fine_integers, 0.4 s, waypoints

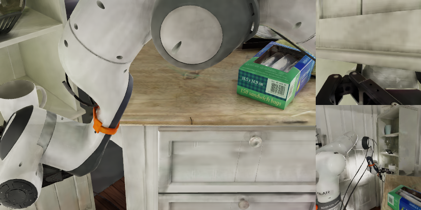R 772 194 -60, 83 -51 -22, 52 85 -1, 79. Camera 20 538 485, 54 -63 -55, -76 -65 0
77207,19412,-6048,4796,17419,-4037,7887

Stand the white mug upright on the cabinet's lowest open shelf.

76510,19794,-5674,4821,17506,-4015,8800
